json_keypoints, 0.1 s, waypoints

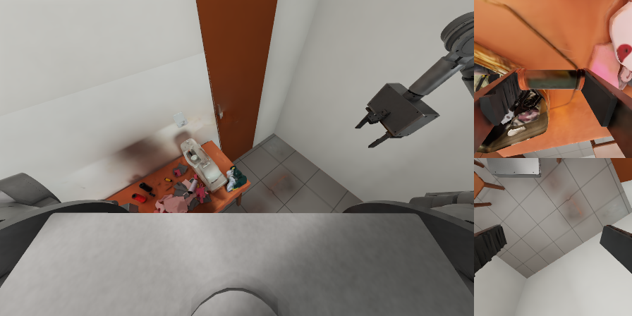R 427 -526 633, -1 -1 -100, 100 1 -1, 96. L 199 676 102, 0 0 -100, 32 -95 0, 56. Base. Camera 62 -1 1038, 53 0 -85, 0 -100 0
{"right": {"points": [428.7, -525.3, 753.2, 369.2, -526.5, 633.9, 485.2, -525.9, 632.5]}, "left": {"points": [198.2, 675.6, 221.6, 211.1, 639.4, 101.7, 186.4, 711.7, 101.5]}, "base": [0.0, 0.0, 0.000]}

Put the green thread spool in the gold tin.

{"right": {"points": [428.8, -525.3, 753.3, 369.2, -526.5, 634.0, 485.2, -525.9, 632.5]}, "left": {"points": [68.3, 756.0, 221.6, 85.6, 725.0, 101.8, 51.8, 785.8, 101.4]}, "base": [0.0, 0.0, 0.001]}
